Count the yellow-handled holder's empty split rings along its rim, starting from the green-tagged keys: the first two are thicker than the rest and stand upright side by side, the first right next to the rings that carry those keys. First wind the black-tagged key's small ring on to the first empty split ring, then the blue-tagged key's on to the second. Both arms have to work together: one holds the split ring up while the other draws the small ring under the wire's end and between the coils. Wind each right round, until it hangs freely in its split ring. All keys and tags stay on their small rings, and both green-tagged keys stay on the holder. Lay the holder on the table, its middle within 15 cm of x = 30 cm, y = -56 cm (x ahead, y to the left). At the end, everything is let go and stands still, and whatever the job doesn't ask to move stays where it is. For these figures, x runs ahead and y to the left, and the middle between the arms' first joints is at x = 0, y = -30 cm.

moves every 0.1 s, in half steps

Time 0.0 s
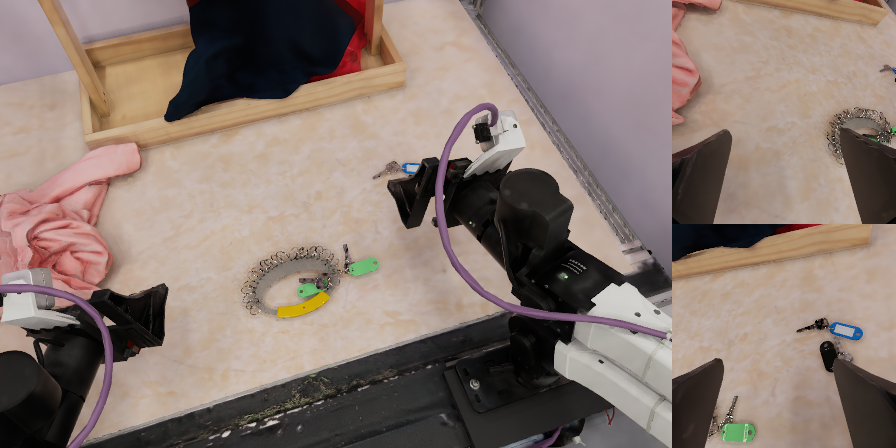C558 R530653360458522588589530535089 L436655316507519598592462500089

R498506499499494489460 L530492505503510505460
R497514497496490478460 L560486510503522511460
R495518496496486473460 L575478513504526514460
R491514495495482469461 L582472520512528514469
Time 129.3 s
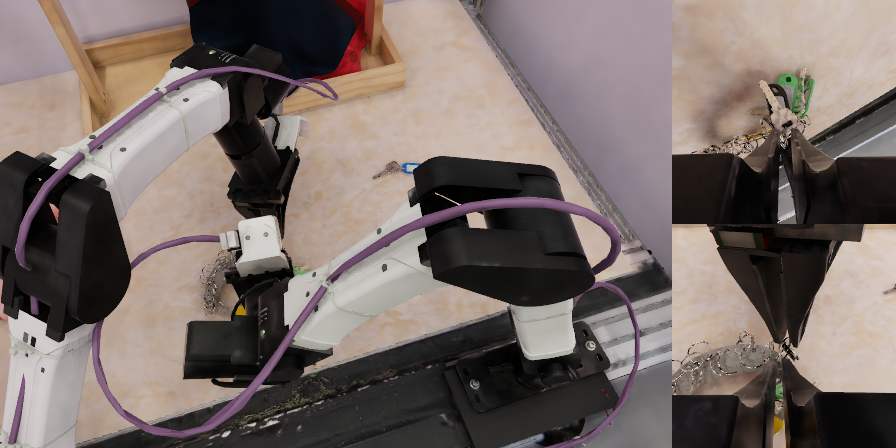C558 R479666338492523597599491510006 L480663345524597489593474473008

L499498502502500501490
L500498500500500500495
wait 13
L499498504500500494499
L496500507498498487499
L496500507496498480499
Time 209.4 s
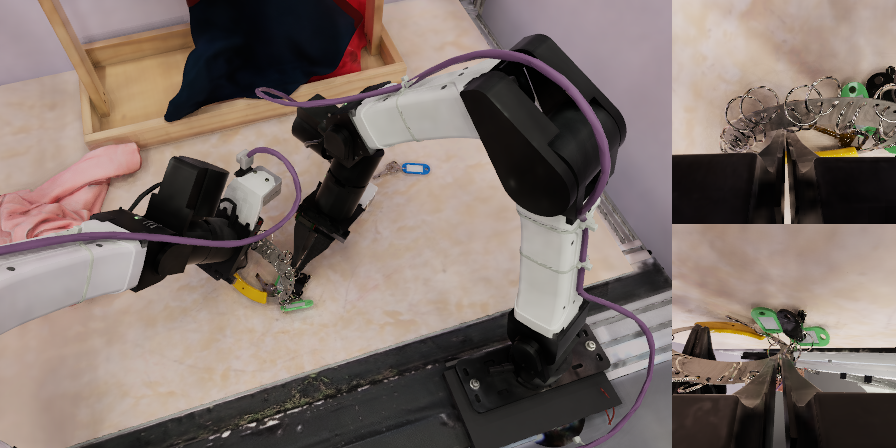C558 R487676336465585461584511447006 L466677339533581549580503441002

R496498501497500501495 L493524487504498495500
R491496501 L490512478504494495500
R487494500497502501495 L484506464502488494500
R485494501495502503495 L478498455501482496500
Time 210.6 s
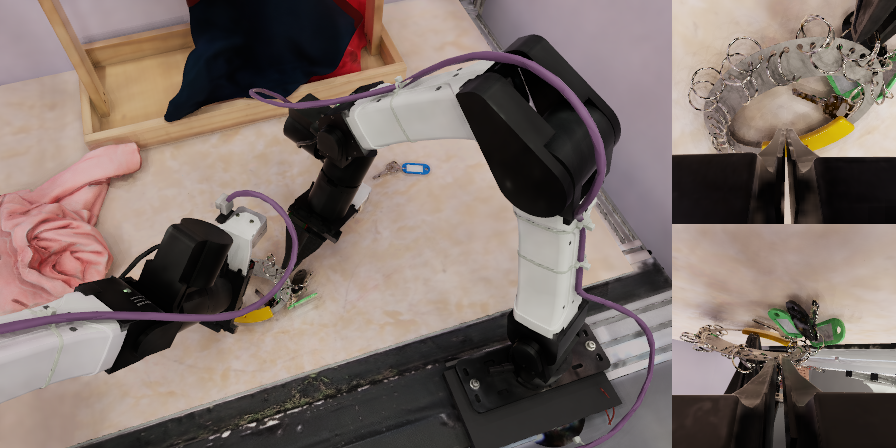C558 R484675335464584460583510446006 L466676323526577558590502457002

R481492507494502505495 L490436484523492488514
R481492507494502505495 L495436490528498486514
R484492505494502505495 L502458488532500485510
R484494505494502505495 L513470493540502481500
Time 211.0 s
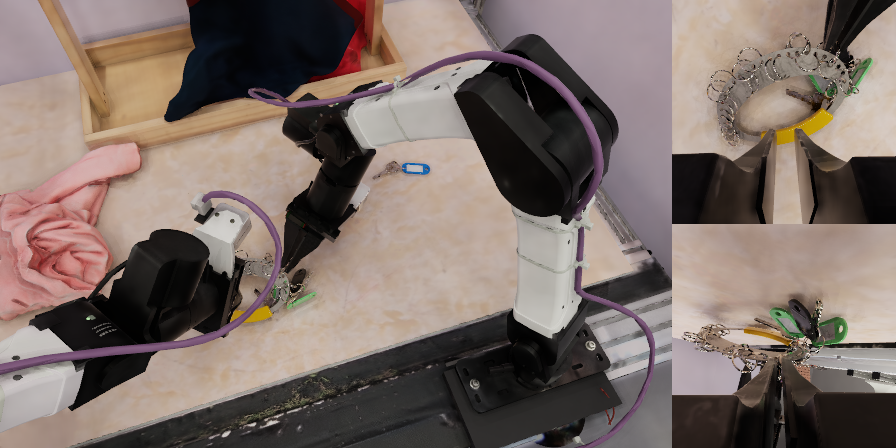C558 R483675335463584460583511446006 L466667320531567568591501458016

R486494504 L523472501546502479500
R493496502 L528466511550502474500
R497496501 L523460520543500478500
L524452524543500476500
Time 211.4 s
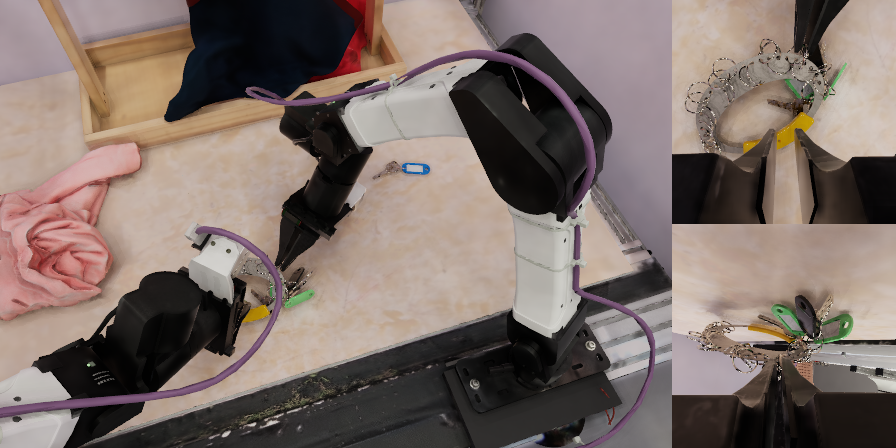C558 R482674336461582459583511445006 L469667319537552577590501456016

L522450524543500478500
L520460517540502479500
L513470512532500485500
L510468514530500486500
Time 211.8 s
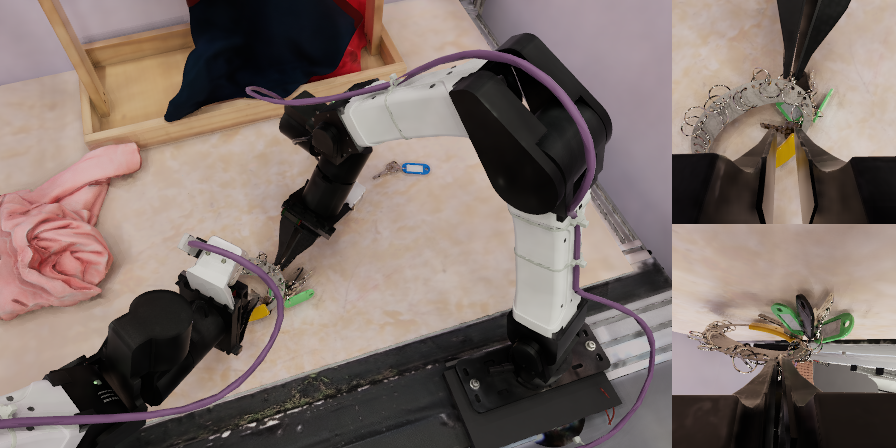C558 R482674336461582459583511445006 L472665320542538583589500455016

L513466512532500485500
L513468511532502485500
L512472508532502485500
L508468509527500488500
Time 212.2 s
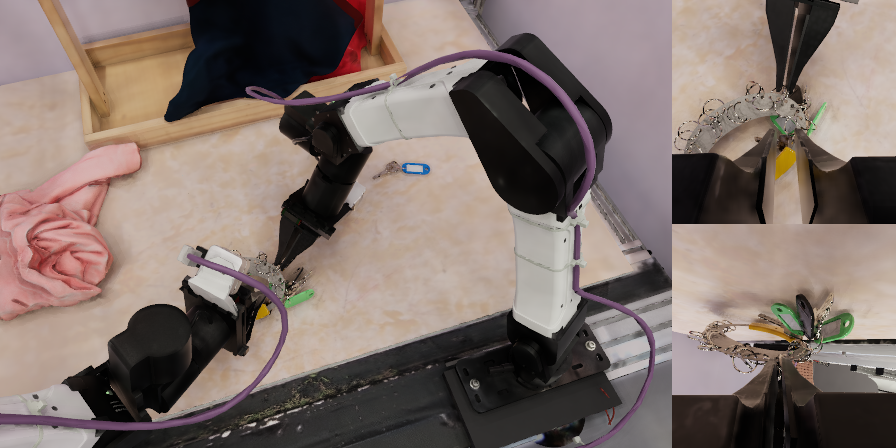C558 R482674336461582459583511445006 L474665320544528585589500454016

L504464508523500488500
L500466506518498491500
L495476503512498495500
L492488499509498499500
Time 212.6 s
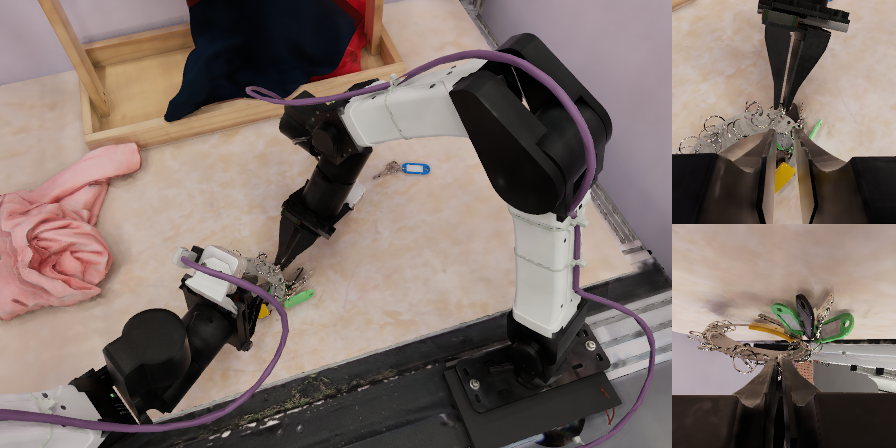C558 R482674336461582459583511445006 L475661321545521587589499454016

L492494498506500500500
L494494498506500500500
L496494499
L497496501
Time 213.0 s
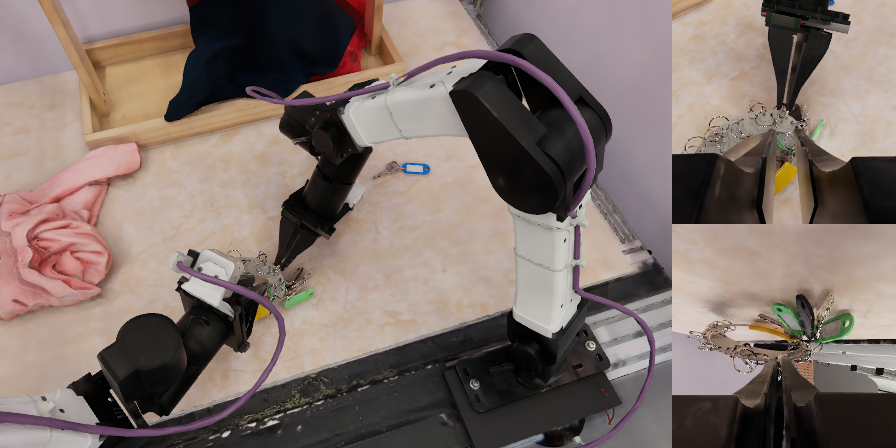C558 R482674336461582459583511445006 L474661321545518587589500454016

L500498500
hold
hold
hold
R499496502494496500495 L497502503500500500500
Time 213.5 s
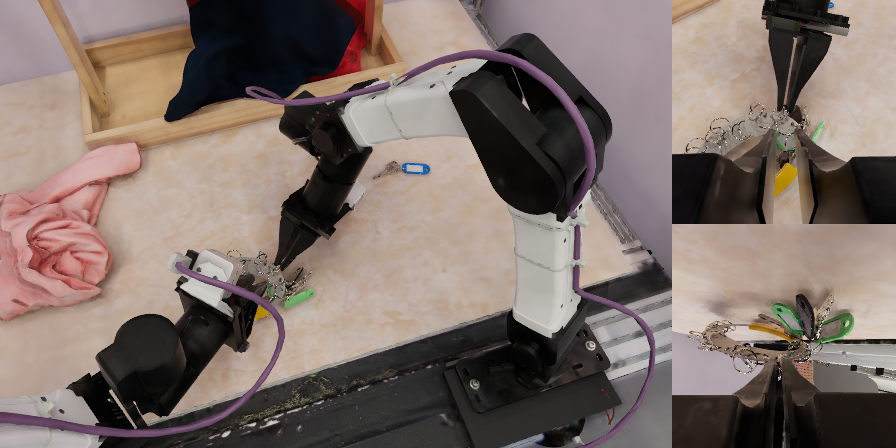C558 R482674336461582458583511445006 L474660321545518587589500454016

R498492506485492501495 L496502507503498499500
R497488503479490502495 L495502509505498497500
R499490497472486502495 L494502511506500495500
R506488489468484502495 L494500511508500496500
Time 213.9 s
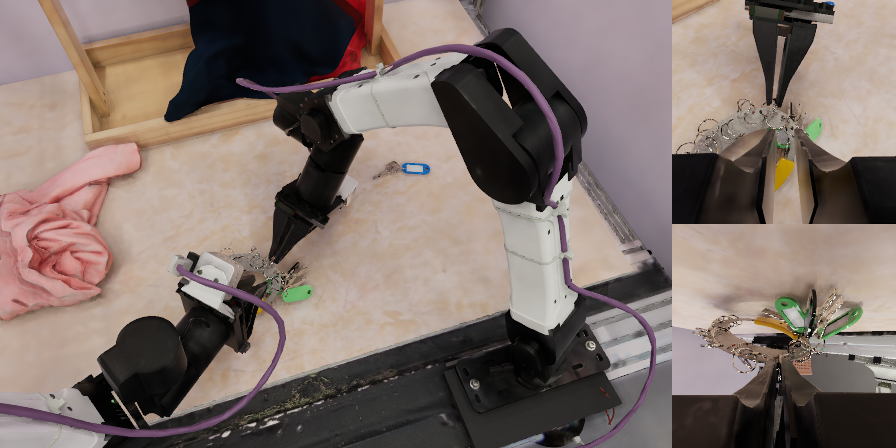C558 R479672338463579451585508447006 L474662322545517588589501454016

R505482485465484504495 L496492513508500494500
R509484484472486504495 L500496515508500494500
R512486483477490501495 L503500516506502495500
R512488483483492501495 L504504514
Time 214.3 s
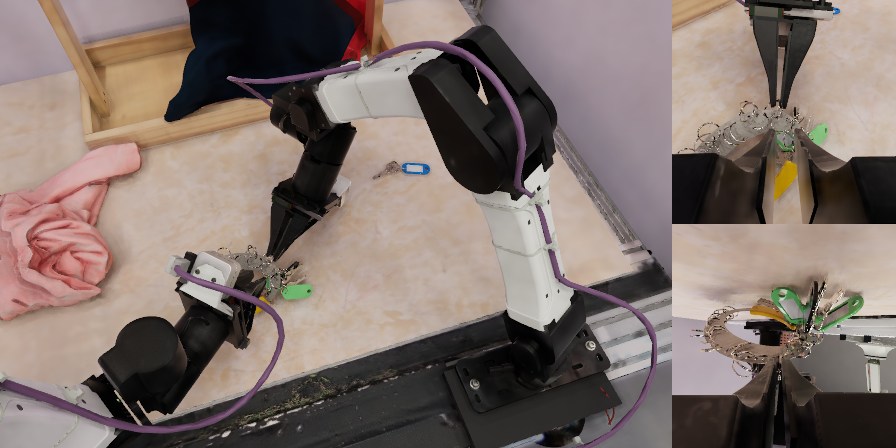C558 R479671338465573442588503452006 L474663323544514589590501456016

R509490486487496502495 L506504514
R508494488489498501495 L510500514504504495500
R507496490491498501495 L512504514503504497500
R507498492492500499495 L511498512503504497500
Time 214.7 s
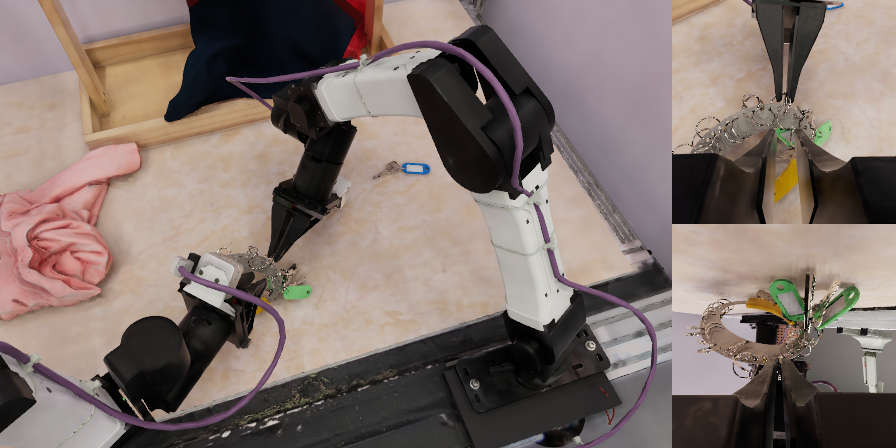C558 R480670337465571439588502453006 L474665324544515589590501456016

R506500495 L511488512506504495500
R503502497 L511482512506502494500
L509486511504502495500
L509490511
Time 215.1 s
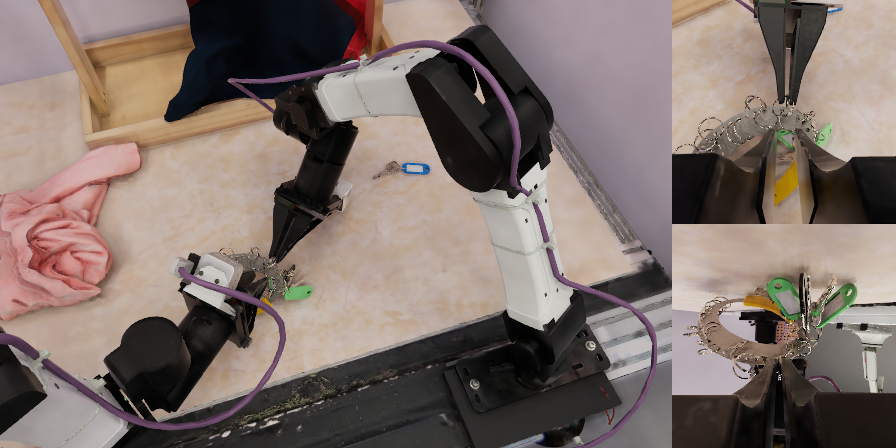C558 R480670336465570437588501453006 L474665325544513589590501456016

L509490511
L508492509
L505498504
L503504499
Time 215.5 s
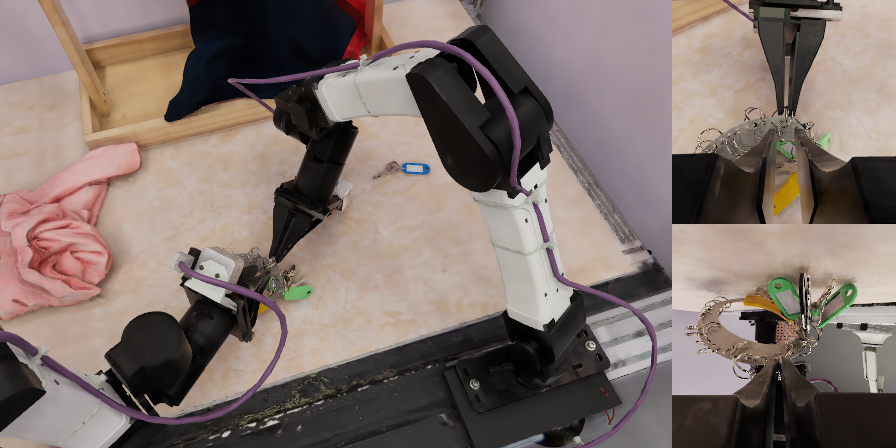C558 R480670336465570437588501453006 L475663326544511589589500455016

L501504498
L501504498
L500504500
hold
L498504499
hold
L498504499
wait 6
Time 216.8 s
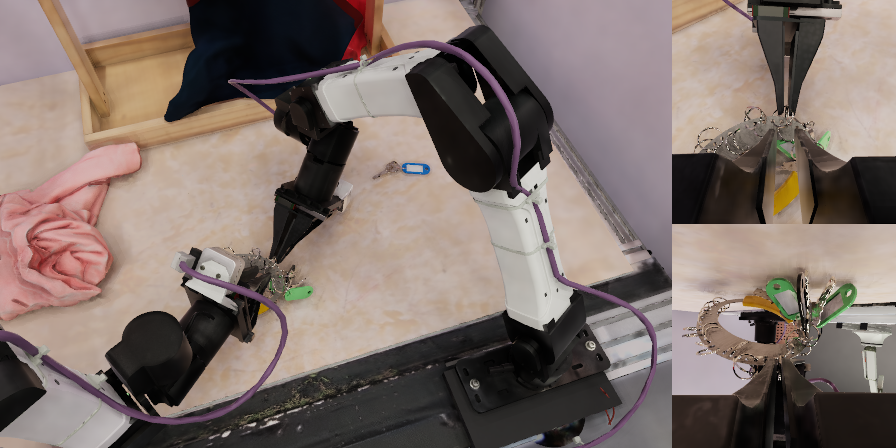C558 R480670336466570437588501453006 L475663326545512589589500455016

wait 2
L503502505503502503500
L507502511504504508500
L507500511505504506500
L512490514507504504500
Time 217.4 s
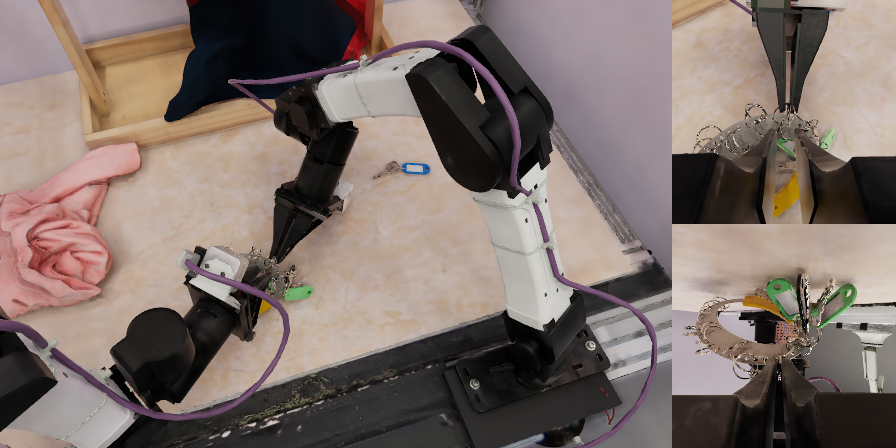C558 R480670336466570437588501453006 L475665327545514588589502454016

L512492514507504504500
L512492514507504504500
L512492516506504502500
L509490511506502502500
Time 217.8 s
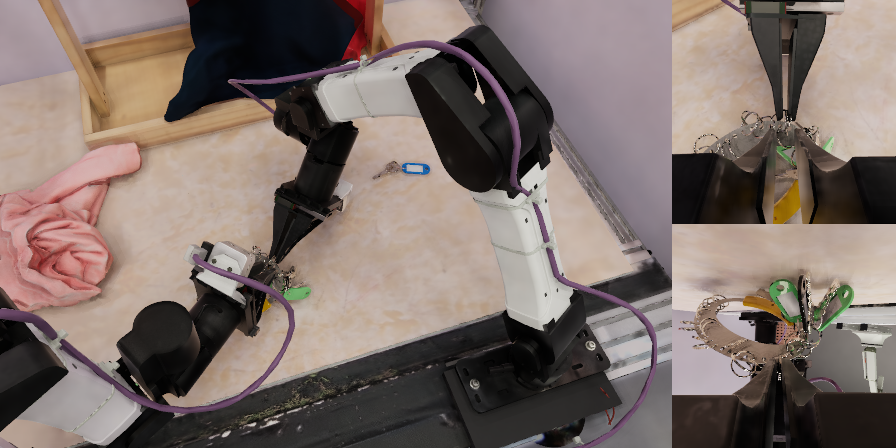C558 R480670336465570437588501453006 L476665329546514588588503453016

L506490508506502500500
L505490504
L504492501
L504486501506502500500
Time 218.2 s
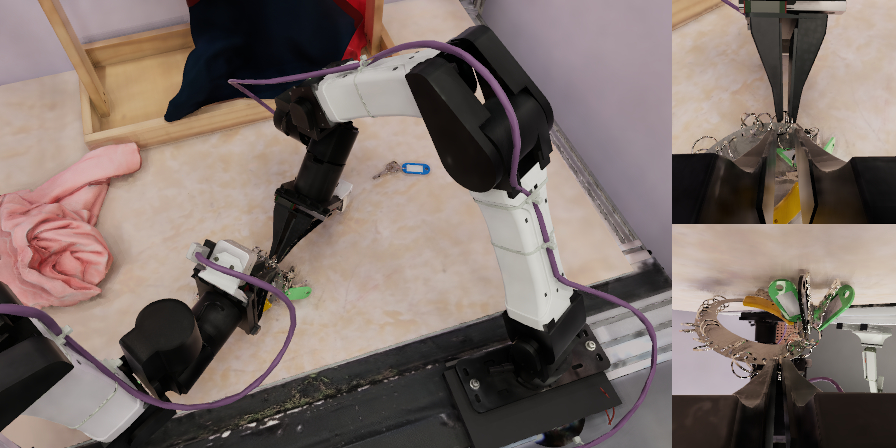C558 R480670336465570437588501453006 L477666329546514588588504453016

L503486503506502500500
L504486501506502500500
L504486501
L504488501
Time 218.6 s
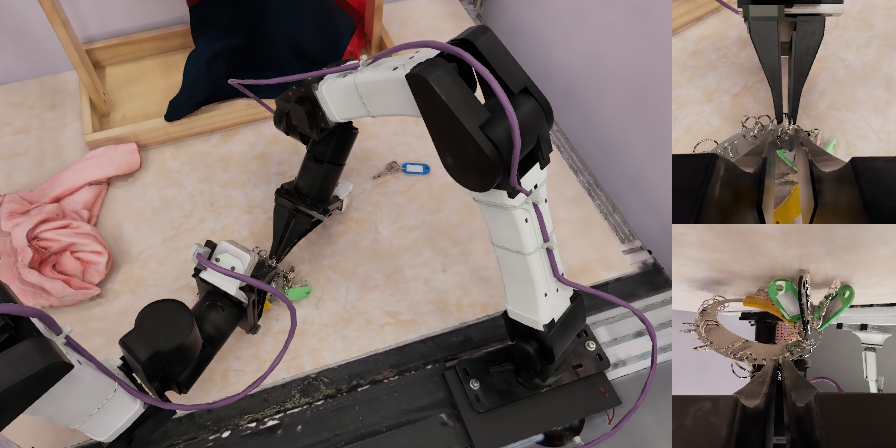C558 R480670336465570437588501453006 L477665329546513588588505453016

L504490501
L502492501
L502496501
hold
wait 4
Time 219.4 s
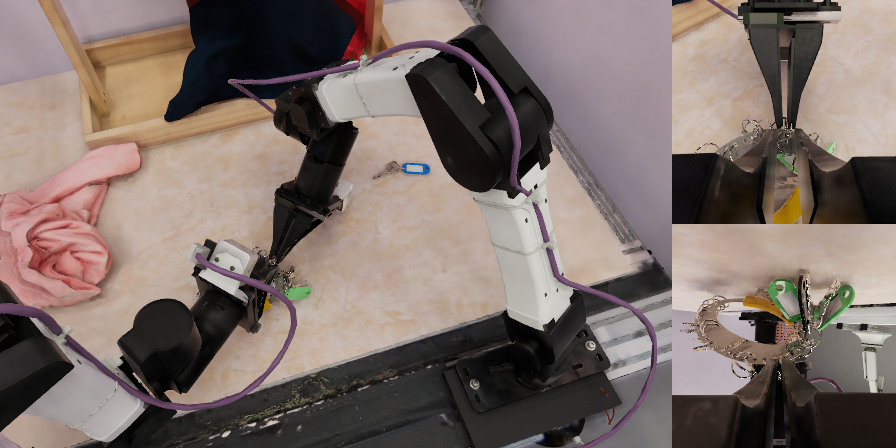C558 R480670336465570437588501453006 L477665329547512588588505453016

L500500500498500499484
L500498500498500499484
L500500500500500500491
hold
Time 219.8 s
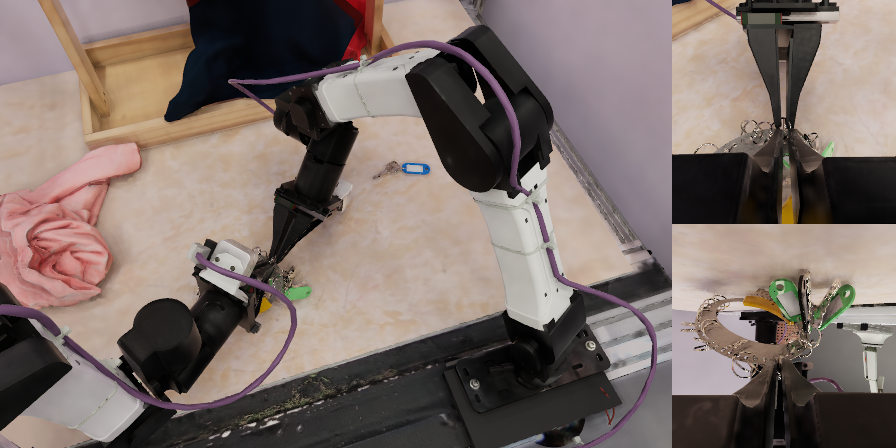C558 R480670336465570437588501453006 L477665329547512588588505452005

L500500500500498500496
L500500500500498500496
hold
hold
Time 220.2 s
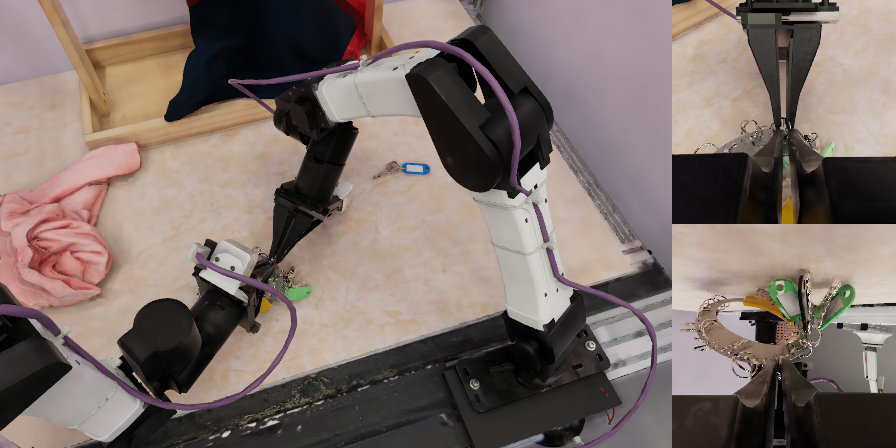C558 R480670336465570437588501453006 L477665329547512588588505452005

hold
hold
hold
hold
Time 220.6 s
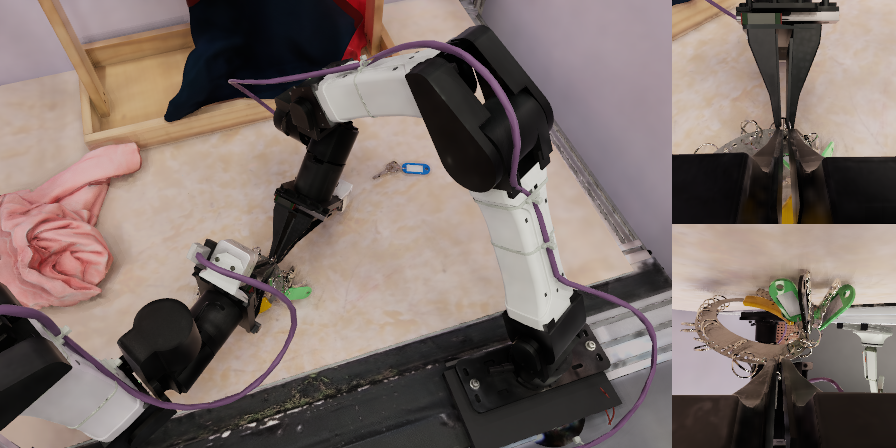C558 R480670336465570437588501453006 L477665329547512588588505452005

hold
hold
R502500501500498500514
R500500500500498500508
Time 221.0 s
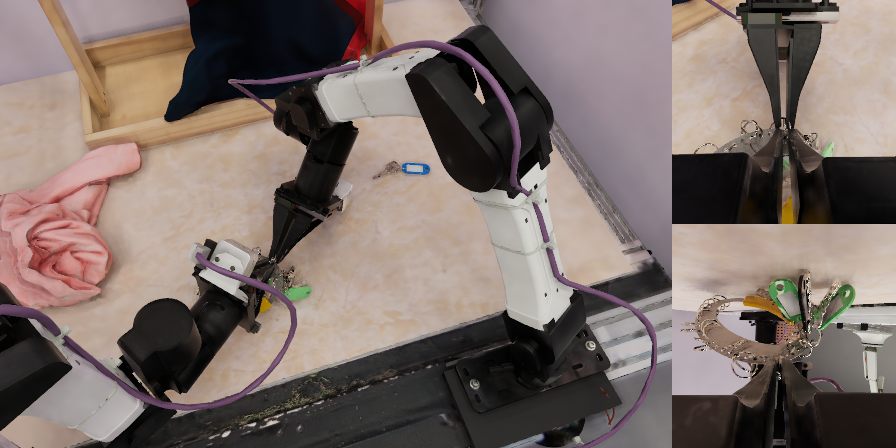C558 R480670336465570437588501453011 L477664329546512588588505453005

R500500500500498500506
hold
hold
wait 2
R501500504
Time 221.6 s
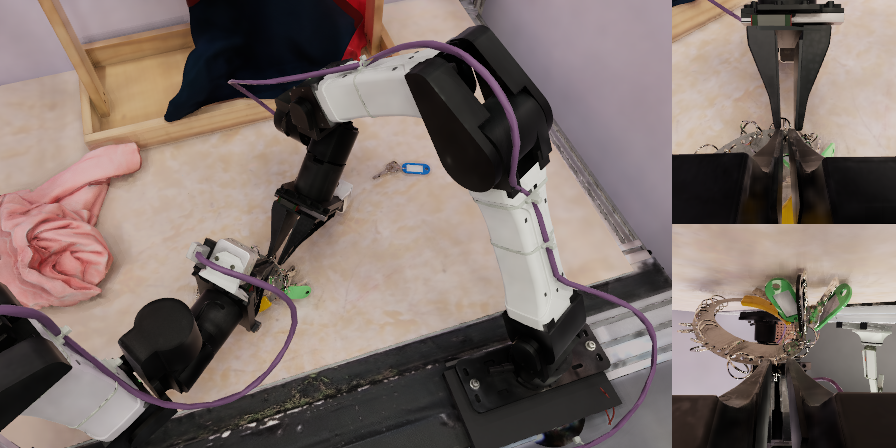C558 R480670336466570437588501453013 L477664330546512588588505453005

R502498507
R503496509 L500500500490500505496
R505496510 L502500501482500509496
R505496510 L501500503470500516496
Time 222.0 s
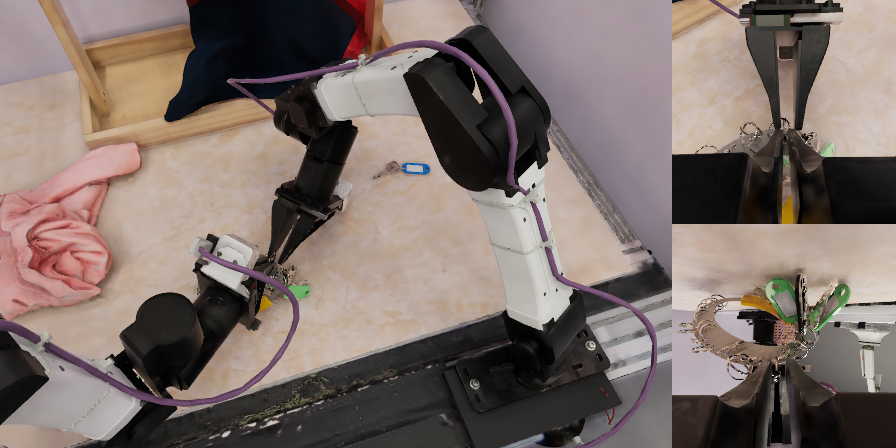C558 R481670336466569436589501454013 L477663330545516588588506453005

R503498509 L501504503462500520496
R500498506 L499514502457500524496
R498498506 L495532494449500528496
R498500506 L493532496449498528496
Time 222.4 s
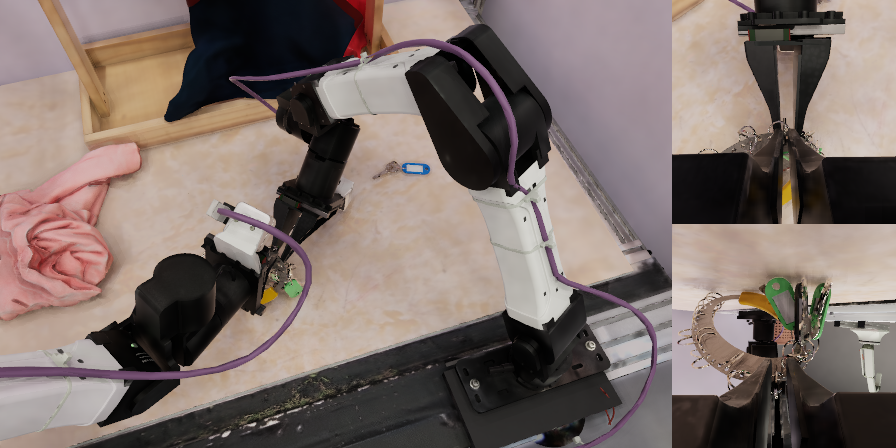C558 R481670337466569436589500454013 L479660332542533585588507453005

R498500506 L494532492447500527496
R497500503 L493532489447500527496
R497498503 L489530488448500525496
L490532486448500525496
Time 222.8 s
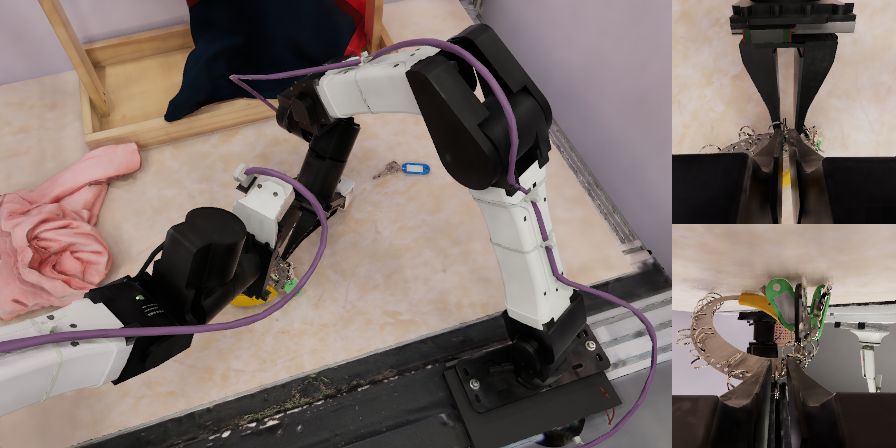C558 R481670337466570437589500453013 L480659333536553576588508453005

L492532487448500525496
L492534485447498527496
L490532484445498527496
L489532482446498525496
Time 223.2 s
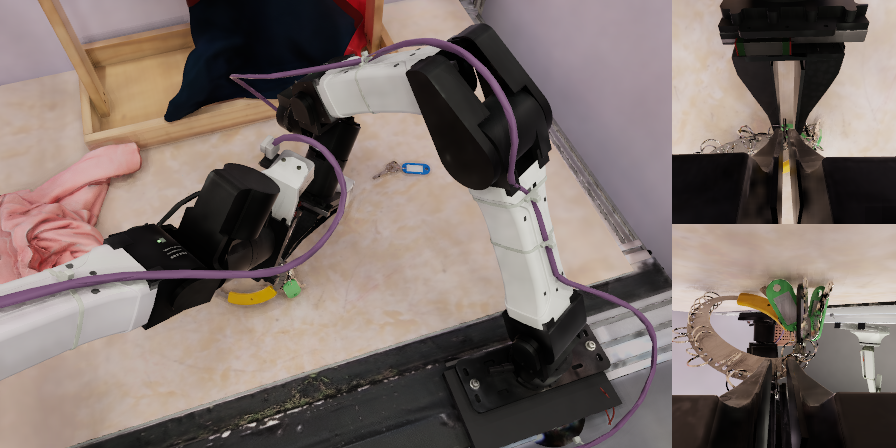C558 R481670338466570437588500453013 L481660335527571565588509453005

L488530479446498525496
L486528477459498518496
L485526474469500511496
L483524474477500505496
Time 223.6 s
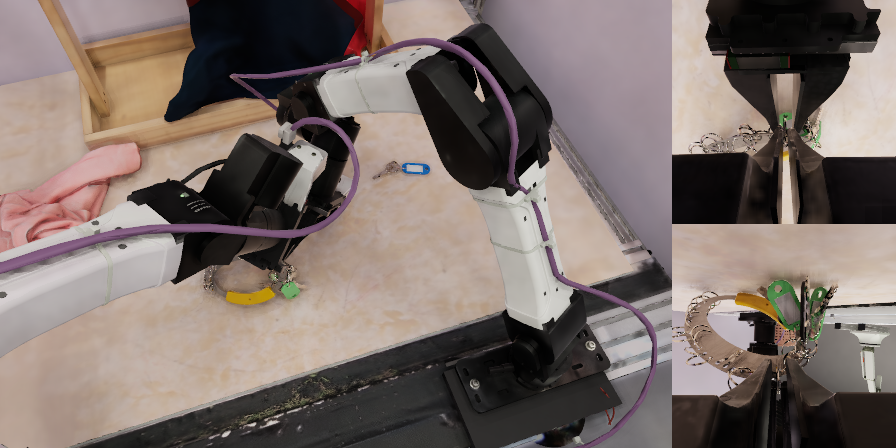C558 R481670338466570437588501453013 L481660336521582554587509452005

L486522479482500503496
L486518483487498502496
L490516486487498502496
L492516487489500503496
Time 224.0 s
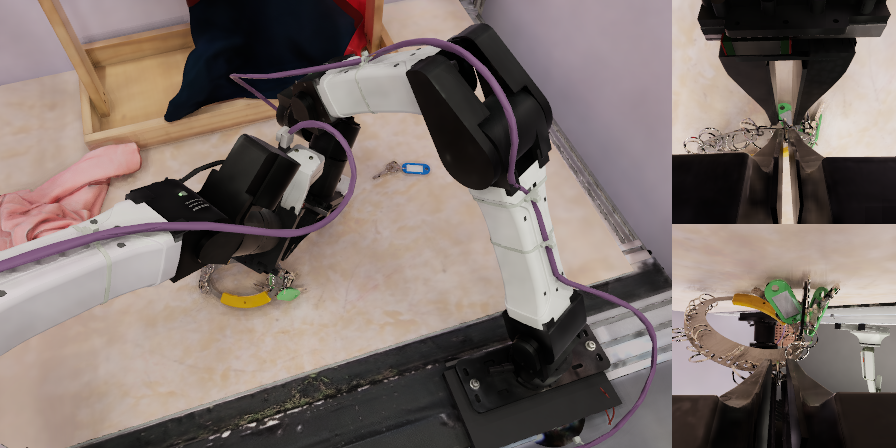C558 R481670338466570437588501453013 L480661334521584550587508452005

L492512491491500501496
L497508495
hold
hold
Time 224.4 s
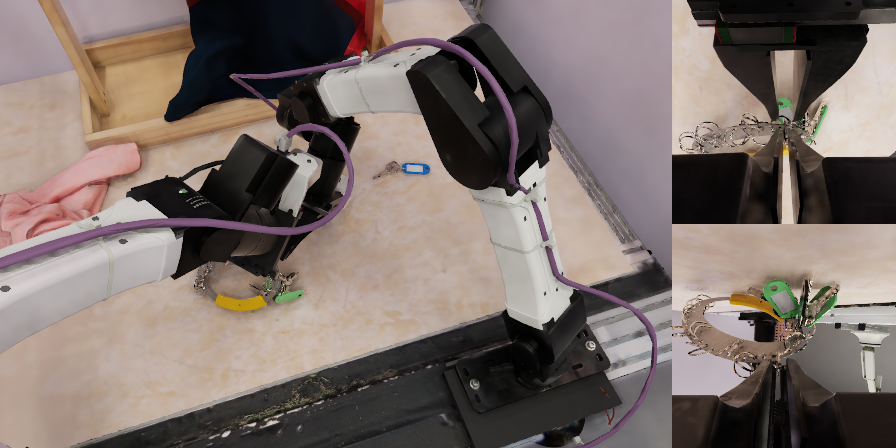C558 R481670338466570437588501453013 L479663333520586548587507451005

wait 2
R495498494
R492496491
R493496489
R492500491
R493502489
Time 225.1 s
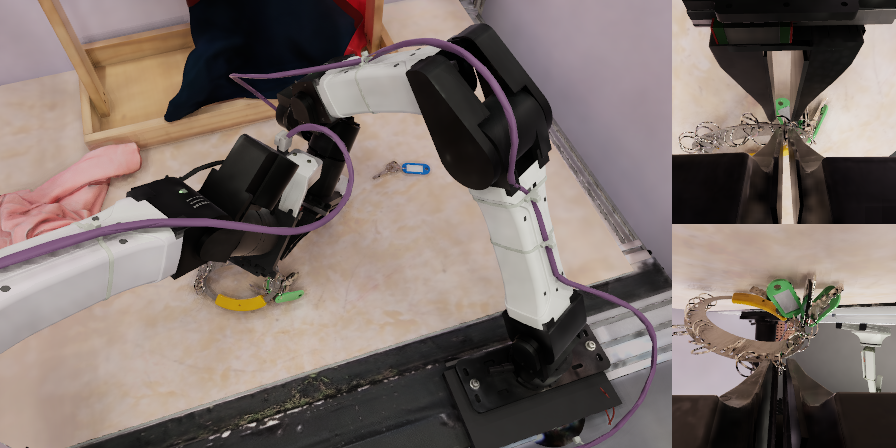C558 R481670338465570437588502453013 L479663333520586548587507451005

R493502487
R495502488
R499502489
R501500490
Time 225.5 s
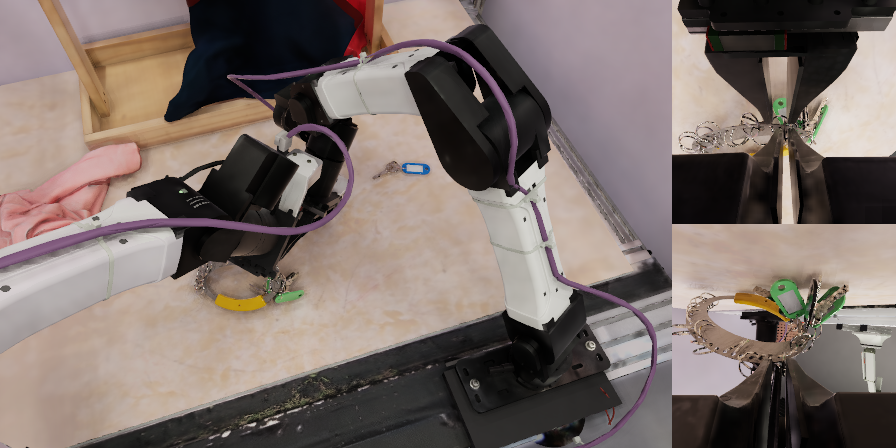C558 R480670338465570438588503453013 L479663333520586548587507451005

R502500488
R501500490
R501500490
R502498494
